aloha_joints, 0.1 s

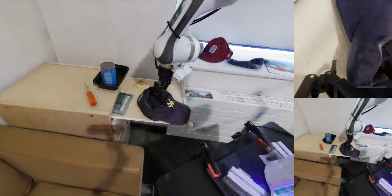R joints 0 41 7 -119 8 157 -32, 552 83 -10, -6 11 -99, -46 88 12, 80. Camera 62 429 478, 66 -36 -66, -43 -90 6
[-0.001, 0.718, 0.118, -2.071, 0.135, 2.743, -0.553, 0.90]

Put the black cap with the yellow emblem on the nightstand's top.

[0.019, 0.719, 0.103, -2.070, 0.127, 2.744, -0.529, 0.90]
